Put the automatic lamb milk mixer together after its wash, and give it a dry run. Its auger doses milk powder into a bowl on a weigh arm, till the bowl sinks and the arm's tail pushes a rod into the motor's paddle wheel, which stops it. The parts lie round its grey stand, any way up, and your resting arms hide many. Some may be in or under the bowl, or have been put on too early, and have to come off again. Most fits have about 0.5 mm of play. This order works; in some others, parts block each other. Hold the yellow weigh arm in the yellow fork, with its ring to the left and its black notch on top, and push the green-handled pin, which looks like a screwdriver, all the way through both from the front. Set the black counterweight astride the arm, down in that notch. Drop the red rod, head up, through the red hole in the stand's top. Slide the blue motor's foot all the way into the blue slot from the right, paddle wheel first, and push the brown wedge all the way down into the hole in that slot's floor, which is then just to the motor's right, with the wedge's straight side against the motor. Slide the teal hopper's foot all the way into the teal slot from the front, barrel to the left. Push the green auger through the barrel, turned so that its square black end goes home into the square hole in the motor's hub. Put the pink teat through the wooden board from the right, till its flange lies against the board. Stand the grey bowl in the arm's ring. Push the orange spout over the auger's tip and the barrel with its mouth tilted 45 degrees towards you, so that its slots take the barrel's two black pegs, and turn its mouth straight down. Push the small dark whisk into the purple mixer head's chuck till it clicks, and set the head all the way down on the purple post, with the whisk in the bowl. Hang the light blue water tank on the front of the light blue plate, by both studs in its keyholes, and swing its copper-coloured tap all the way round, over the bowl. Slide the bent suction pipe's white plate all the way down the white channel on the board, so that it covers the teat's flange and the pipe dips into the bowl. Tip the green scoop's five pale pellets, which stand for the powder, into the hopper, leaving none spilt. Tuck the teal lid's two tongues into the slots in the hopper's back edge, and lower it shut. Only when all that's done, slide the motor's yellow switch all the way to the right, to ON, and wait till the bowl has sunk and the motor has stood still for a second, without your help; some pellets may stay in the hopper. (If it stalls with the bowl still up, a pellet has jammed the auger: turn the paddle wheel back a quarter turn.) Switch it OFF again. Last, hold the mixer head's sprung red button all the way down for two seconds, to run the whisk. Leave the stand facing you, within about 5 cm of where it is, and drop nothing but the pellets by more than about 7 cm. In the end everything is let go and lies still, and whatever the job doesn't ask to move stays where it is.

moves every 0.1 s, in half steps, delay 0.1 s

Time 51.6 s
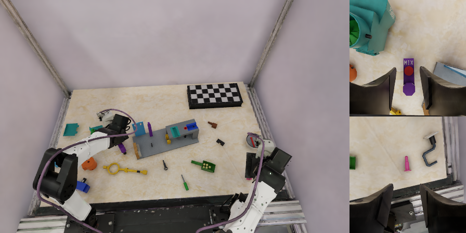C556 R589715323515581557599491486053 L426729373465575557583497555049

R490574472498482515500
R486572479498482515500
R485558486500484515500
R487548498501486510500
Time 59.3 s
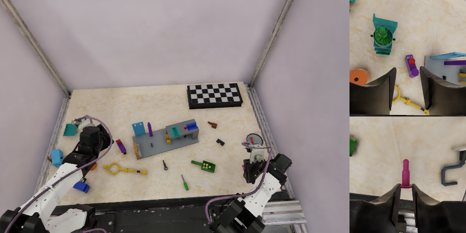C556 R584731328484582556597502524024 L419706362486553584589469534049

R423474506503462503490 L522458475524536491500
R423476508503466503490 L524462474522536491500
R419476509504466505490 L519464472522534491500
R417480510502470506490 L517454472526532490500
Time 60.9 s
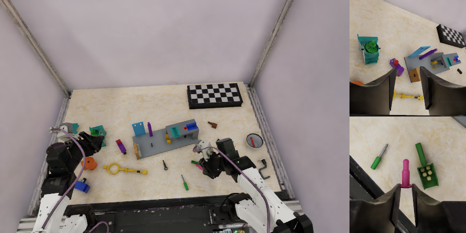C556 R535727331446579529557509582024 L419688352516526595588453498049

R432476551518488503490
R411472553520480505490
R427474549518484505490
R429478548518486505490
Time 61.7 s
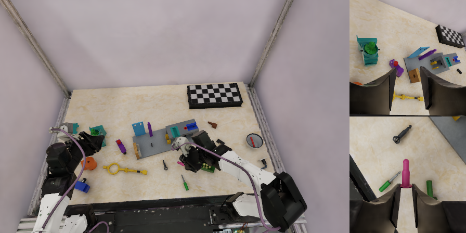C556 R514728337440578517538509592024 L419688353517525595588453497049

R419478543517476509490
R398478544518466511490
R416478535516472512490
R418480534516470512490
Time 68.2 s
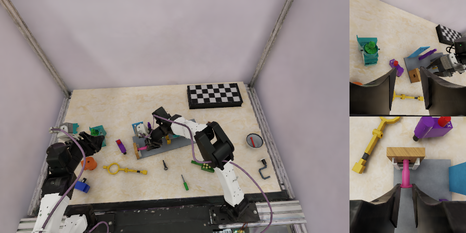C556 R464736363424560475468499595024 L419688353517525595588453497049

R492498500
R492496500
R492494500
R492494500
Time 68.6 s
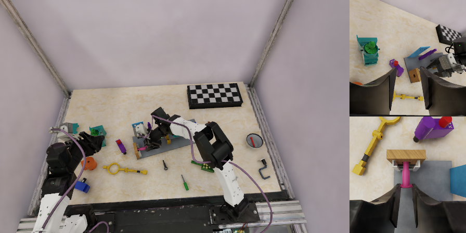C556 R463736363424560475468499595024 L419688353517525595588453497049

R490492501
R492492500
R494492500
R496492501
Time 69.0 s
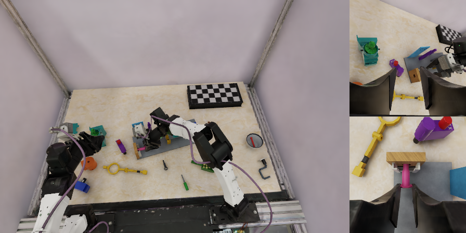C556 R463736363424561475468499595024 L419688353517525595588453497049

R496492501
R496492501
R496492501
R497492503
R497492503
R497492503
R499492502
R499494502
R499494502
R499494502
R499494502
R499494502
R498494501
R498494501
R499494502
R499494502
R499494502
R498494501
R498494501
R498494501
R499494502
R498494501
R496494501
R496494499
R494494500
R491494498
R489494497
R487496498
R487498498
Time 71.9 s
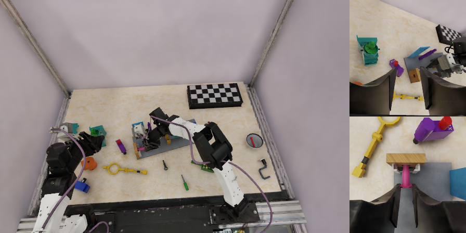C556 R462736363425561476469499595024 L419688353517525595588453497049

R487500498
R487502498
R489504499
R489504499501498502490
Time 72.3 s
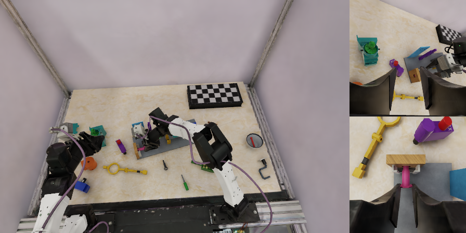C556 R462736362425561476469499595024 L419688353517525595588453497049

R489506499502498499490
R487504500503498495490
R489502497504498493490
R487502498504498491490
R487500498504496491490
R484500496504496491490
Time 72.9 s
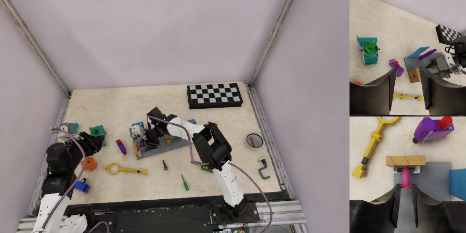C556 R462735362428566478470499595024 L419688353517525595588453497049

R482500497504496491490
R482500495504496493490
R482502495503496495490
R482502495
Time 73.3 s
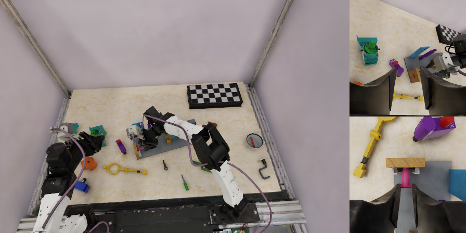C556 R462734362433571479470500595024 L419688353517525595588453497049

R484504496
R482504497501494504490
R482504497499494504490
R482504497499494504490
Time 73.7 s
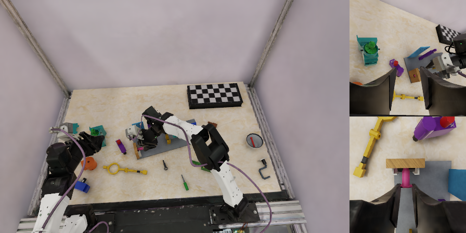C556 R461734362434572479470500595024 L419688353517525595588453497049

R484504496499496504490
R491506498
R493504498
R493504498
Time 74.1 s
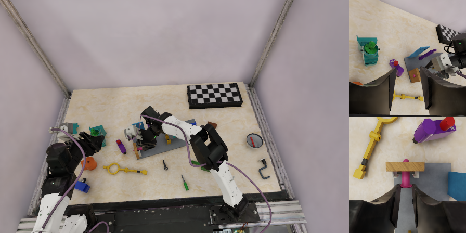C556 R460734362434572479469500595024 L419688353517525595588453497049

R493504498
R495504497
R496502499
hold
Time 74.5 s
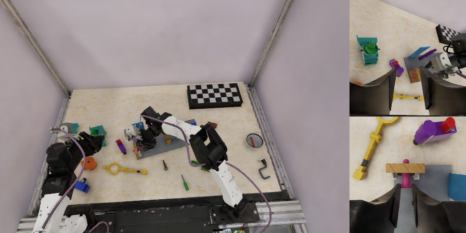C556 R460734362434571478469500595024 L419688353517525595588453497049

hold
R496500499
R498500499
hold
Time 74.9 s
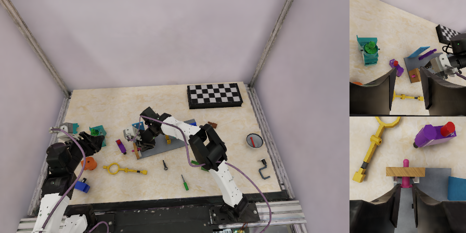C556 R458734361433570477468499595024 L419688353517525595588453497049

hold
R507500502
R507500502
R507500502
R507500502
R507500502
R507500502
R507500502
R507500502
R507500502
R507500502
R507500502
R507500502
R506500500
R504500499
R501500498499500498490
R499502498
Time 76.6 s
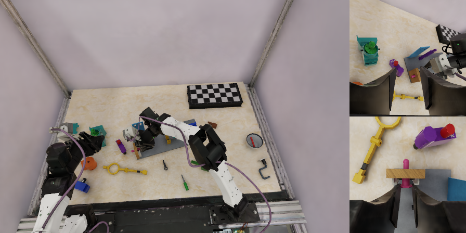C556 R458734361433570478468499595024 L419688353517525595588453497049

R498502499
hold
hold
hold
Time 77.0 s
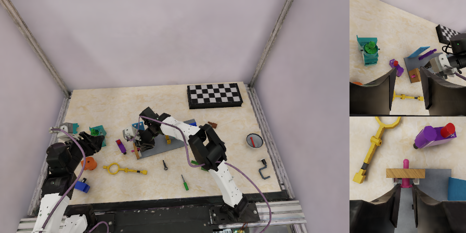C556 R458734361433571477468500595024 L419688353517525595588453497049

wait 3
R497502497500498500526
R496502495500500500526
R496502495500500500524
R503512489
R508516485496498495500
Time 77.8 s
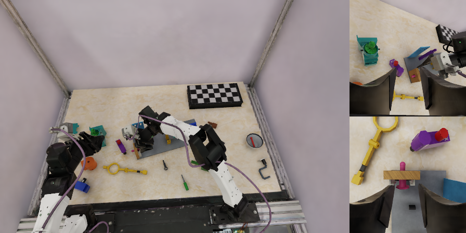C556 R456733363432570479468497595049 L419688353517525595588453497049

R507516488496498495500
R507516488496498495500
R507516488496498495500
R507516488496498495500
R507516488496498495500
R507516488496498495500
R507514490
R506514492
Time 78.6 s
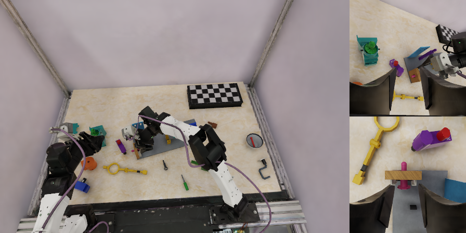C556 R457733362432570478468498595049 L419688353517525595588453497049

R507512494
R508512498
R509512502
R507510504
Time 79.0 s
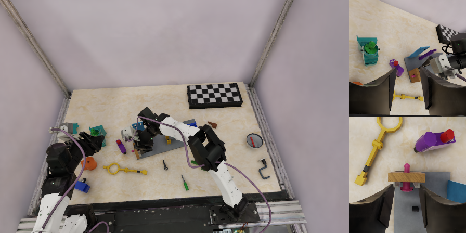C556 R456733360433571477467499594049 L419688353517525595588453497049

R507508504
R507508504
R505506503
R504506499
R502506499
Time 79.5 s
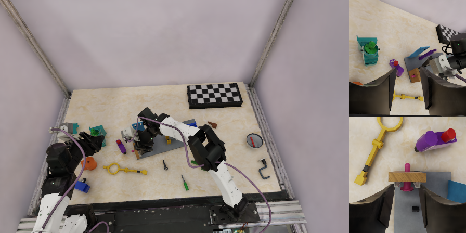C556 R456734360433571477466499594049 L419688353517525595588453497049

R502504499
R502502499
hold
hold
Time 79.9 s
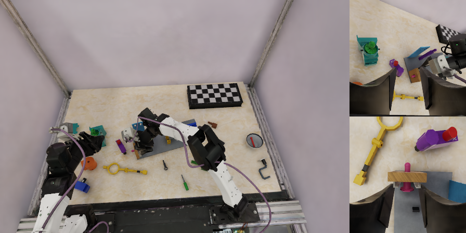C556 R456735360433571477466499594049 L419688353517525595588453497049

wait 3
R507494502
R512488505498502501500
R519482507
R523476508
R526460511
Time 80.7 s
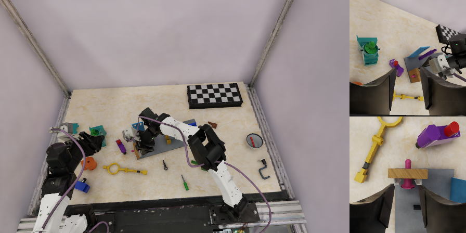C556 R459735360435572476467502594049 L419688353517525595588453497049

R527444515506500507500
R517442514509498508500
R506440513510498512500
R495440510512496513500
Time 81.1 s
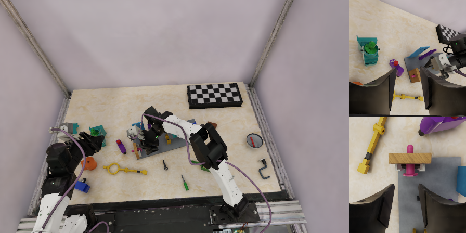C556 R464736361437573474469507595049 L419688353517525595588453497049

R488442510512496513500
R487444512513496515500
R487444512513496515500
R485446513513498515500
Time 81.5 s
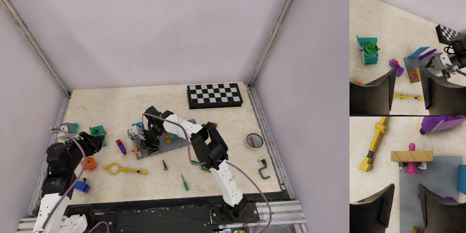C556 R465735361437573474468507595049 L419688353517525595588453497049

R489458512510498512500
R491480511506500507500
R494502508
R496512507
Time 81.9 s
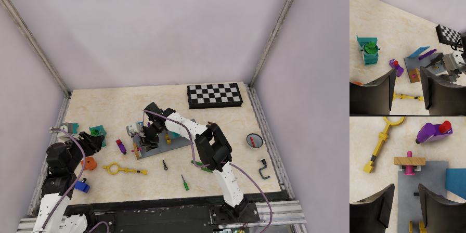C556 R463727362433570476467500594049 L419688353517525595588453497049

R498512507
R497512505
R499512504
R499512502
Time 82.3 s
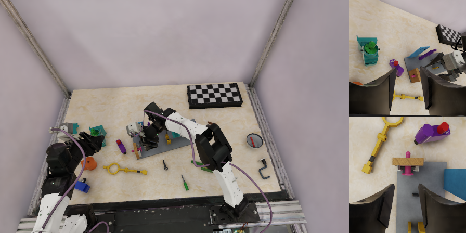C556 R463727362432570477467499594049 L419688353517525595588453497049

R501512502
R501512502
R501508502
R499504502
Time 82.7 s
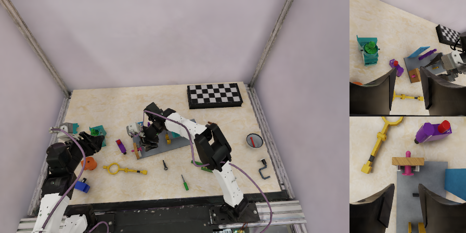C556 R463728362433570476467500594049 L419688353517525595588453497049

hold
hold
hold
hold
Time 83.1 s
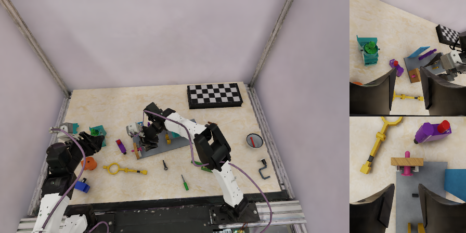C556 R462728362433570477467500594049 L419688353517525595588453497049

hold
R504488499496494509460
R506478498491488517460
R508476498485482527463
R507478494482478532490
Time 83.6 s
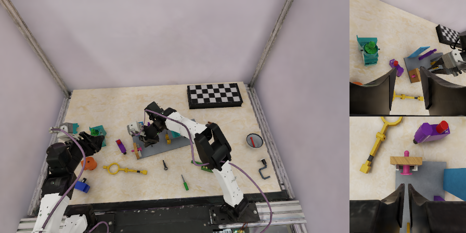C556 R463727364431568475466500594006 L419688353517525595588453497049

R504494484479474533500
R503508474476472532500
R497518470476472532500
R497522470478474531500
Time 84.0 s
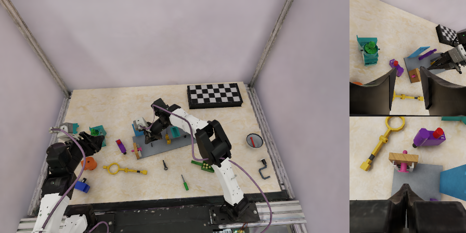C556 R464728366425556465459501591000 L419688353517525595588453497049

R496510472483480526500
R495504474486484523500
R493498477488486522500
R492498479487486520500
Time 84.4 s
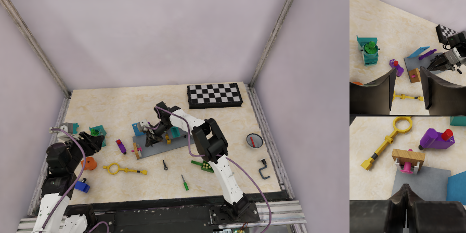C556 R464733364423547457452502588000 L419688353517525595588453497049

R495502483488488516500
R494504479487490514500
R493500475487492512500
R490498474487492512500
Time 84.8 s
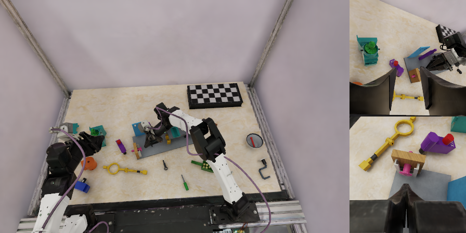C556 R462734364422541453448500586000 L419688353517525595588453497049

R490498474488492510500
R491498478490494507500
R494494481492494507500
R497488484492496507500
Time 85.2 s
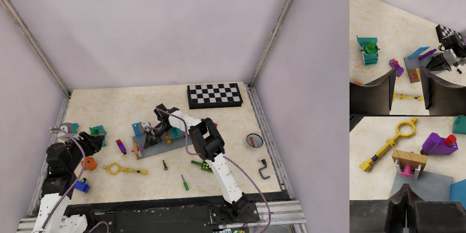C556 R462735363422539451447501585000 L419688353517525595588453497049

R497488484492496507500
R499492482491496505500
R499494484493496504500
R500496487494498502500
